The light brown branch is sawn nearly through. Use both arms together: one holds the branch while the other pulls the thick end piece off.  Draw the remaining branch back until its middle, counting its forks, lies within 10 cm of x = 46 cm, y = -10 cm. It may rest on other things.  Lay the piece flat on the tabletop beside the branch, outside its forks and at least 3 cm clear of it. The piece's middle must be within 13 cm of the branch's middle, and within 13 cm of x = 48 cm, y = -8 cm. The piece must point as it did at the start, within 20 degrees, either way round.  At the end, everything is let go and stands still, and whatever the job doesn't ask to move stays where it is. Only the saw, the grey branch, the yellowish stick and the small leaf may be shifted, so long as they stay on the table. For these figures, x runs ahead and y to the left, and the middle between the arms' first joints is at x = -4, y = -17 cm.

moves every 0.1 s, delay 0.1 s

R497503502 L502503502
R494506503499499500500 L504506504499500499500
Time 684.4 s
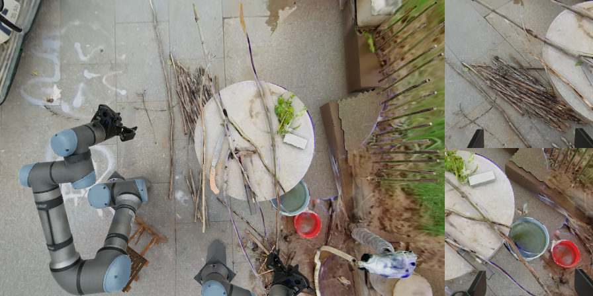C587 R559768157533586538576500435088 L405772290533588535577497436088

R485515507497497501500 L509514510497499497500
R477522511496495501500 L513522515495499496500
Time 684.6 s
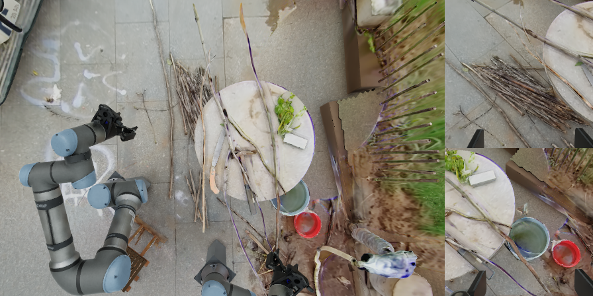C587 R559768157533587538576499435088 L405773291533588535577497436088

R465534516494492502500 L521533523493498493500
R455543521493490503500 L526541529491498491500
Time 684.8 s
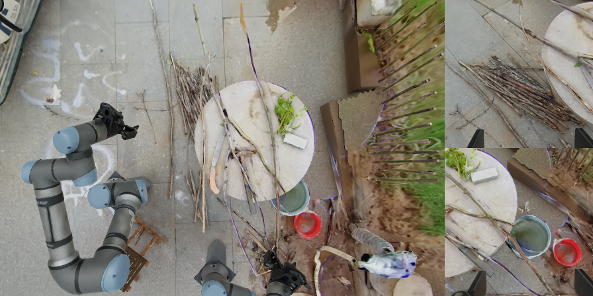C587 R554772160531588537578499438088 L408777294535588533577492437088

R444554527491487503460 L533552537489497489460
R435563531489486504460 L538560542487497488460
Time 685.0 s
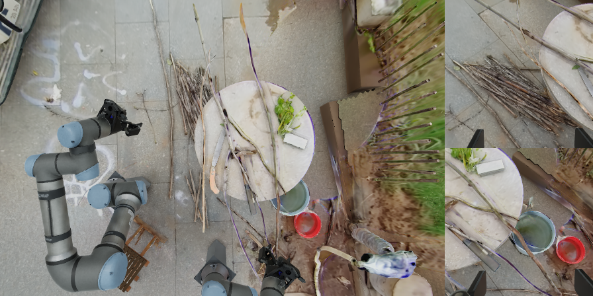C587 R548778163528589535581498442088 L411782298539587529577486438088

R426572535488484504460 L544569548486496486460
R419578538487482505490 L548575552484496485490
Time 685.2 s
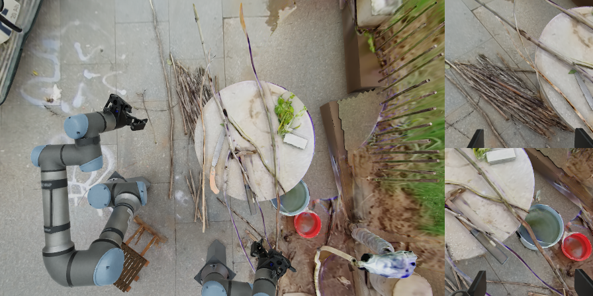C587 R540787167524592532585497447071 L416790303543587525577479440068

R413584540486481505467 L552581556483496484469
R408589542485480505482 L554584558482495483484
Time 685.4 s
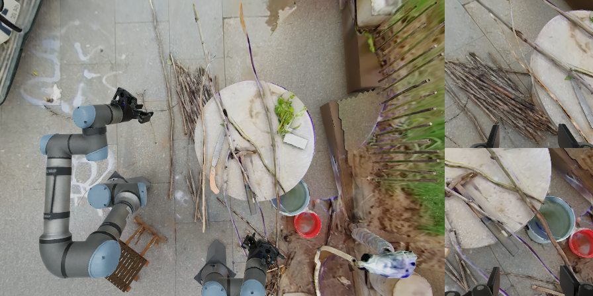C587 R532794171520593530588496452049 L421797308547586521577472443047

R405591544484479505500 L555587560482495482500
R403593544484479505500 L556589561482495482500
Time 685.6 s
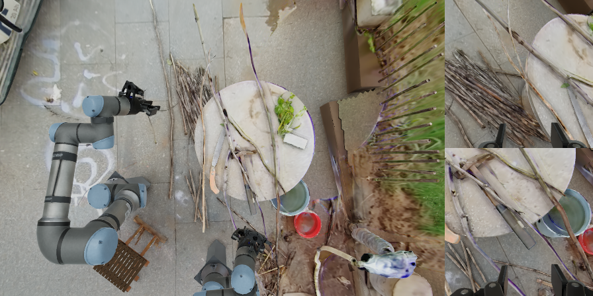C587 R519807178515596524593495463046 L429810317554583514575460448046

R404591543484479505500 L555588560482495482500
R406590542485480505500 L555586559482495483500
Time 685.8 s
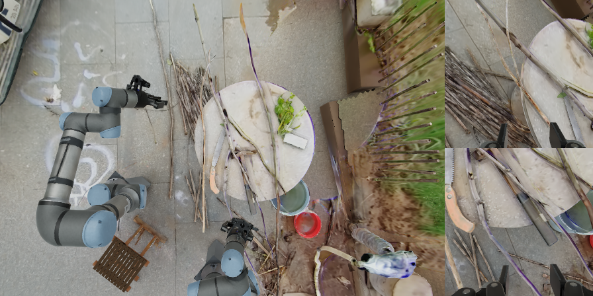C587 R510816182512597520595495469045 L434818323559580510574453452045

R411585540486481505500 L552580557483496484500
R416582538486482505500 L549577554484496484500
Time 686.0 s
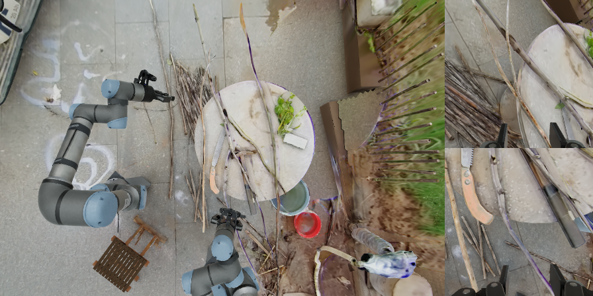C587 R499826188508599515597496477045 L441828330564577506571444457045

R424574534487483505500 L545570549486496486500
R431568531488484504500 L541564544487497487500
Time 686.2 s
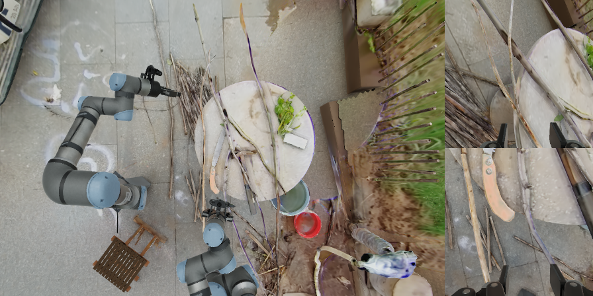C587 R489836193505599510599496485045 L447837336569573502568437462045

R442557526490487504500 L534553537489497489500
R450547523492489503500 L529545532491498491500
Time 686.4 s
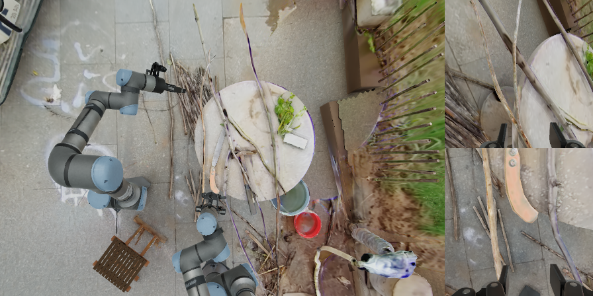C587 R481844196503600505600498491045 L451844341572569499565432467045

R463535517495492503500 L521533524493498493500
R473525513496494502500 L516524518495499495500
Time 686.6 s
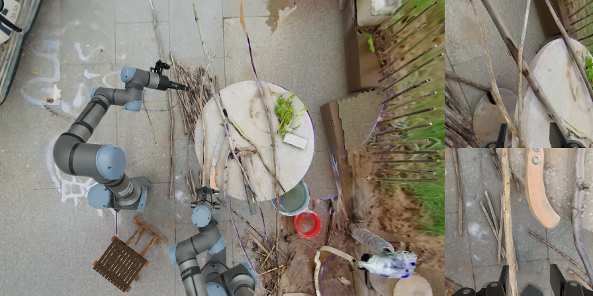C587 R475850199501600501600499496045 L455850345575566497562428470045

R483515508498496501500 L510515511497499497500
R490508505 L506509507
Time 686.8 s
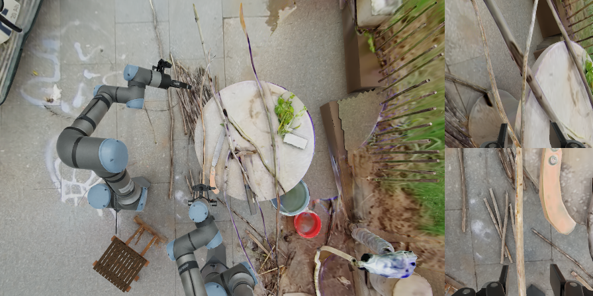C587 R473852200501600500600499498045 L456852347576565496561426472045

R494504503 L503505504
R496501502 L502502502
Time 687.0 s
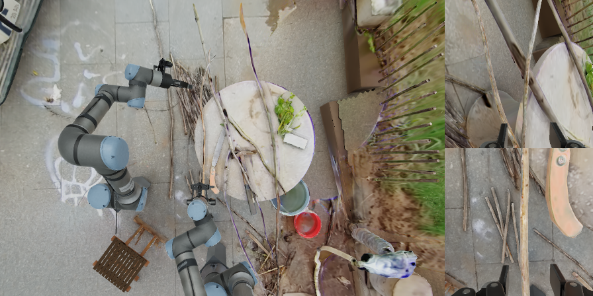C587 R472853200501600500600499499045 L457853347576565496561426472045

R498500502
R498499502
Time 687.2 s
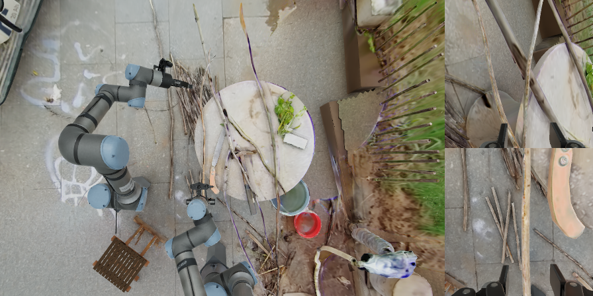C587 R471853201501600500600499499045 L457853347576564496561426472045

R499499501
hold
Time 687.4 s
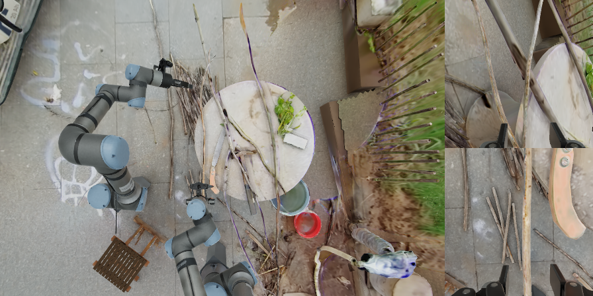C587 R471853201500600500600500499045 L457853347576564496561426472045

hold
hold
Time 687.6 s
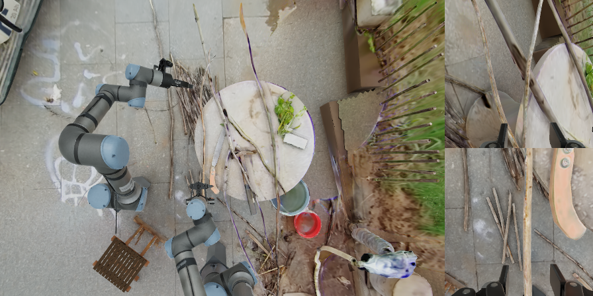C587 R471853201500600500600500499045 L457853348576564496561426472045

hold
R501504499 L503503499
R501509499 L506506499
R501520498 L514513497
R502530497 L521519496
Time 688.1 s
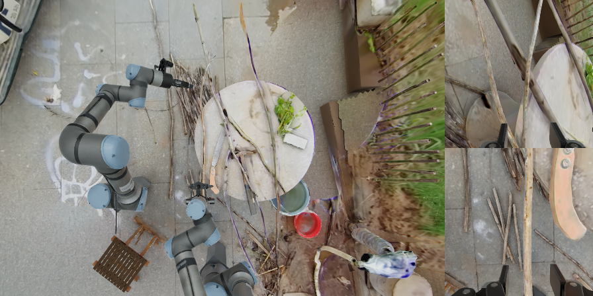C587 R471854201500600500600500499045 L458854347576564496561426472045

R501541496 L528525496
R501548496 L534530496
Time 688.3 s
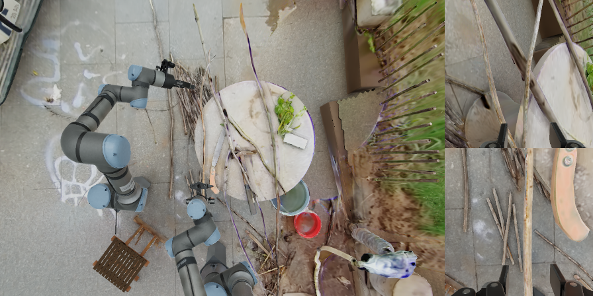C587 R471858201500600500600500499045 L461856347577564496561426472045

R501551497 L536531497
R501551497 L536531497
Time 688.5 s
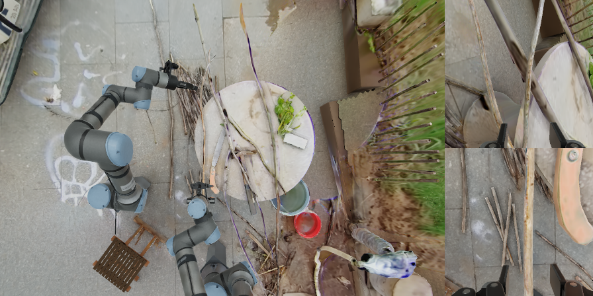C587 R471865201500600500600500499045 L466861346576564496561426472045

R501543498 L530526498
R501535498 L524521498
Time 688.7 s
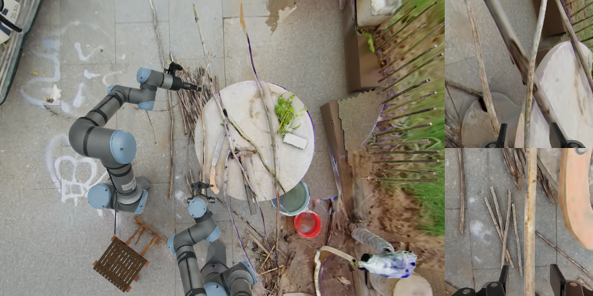C587 R471869201500600500600500499045 L469863346576564496561426472045

R501524498500500500460 L517515499500500500460
R501516498500500500460 L511510499500500500460
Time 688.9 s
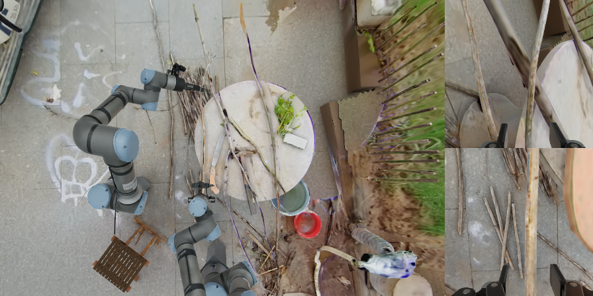C587 R471873200500600500600500499045 L472866346576564496561426472045

R501510498500500500460 L506506500500500500460
R501506499 L503504500
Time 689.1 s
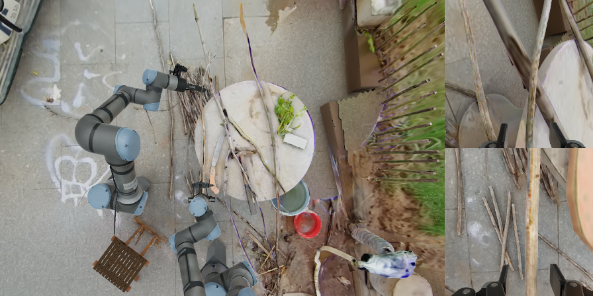C587 R471875200500600501600500499036 L473867346577564496561426472033

R501504499499500500464 L501502500500499500467
R501502499499500500479 L500501500500499500482
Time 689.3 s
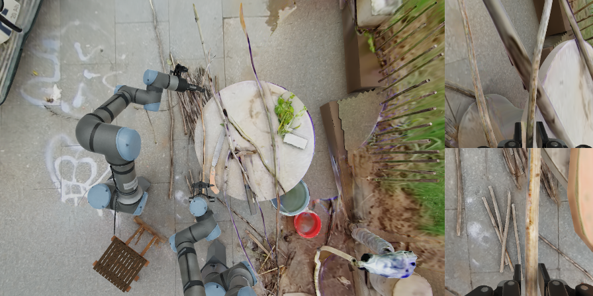C587 R471875200500600501600500499013 L474867346577564496561426472008

R501502499499500500488 L500501500500500500493
R501501499499500500488 L499501500500500500493
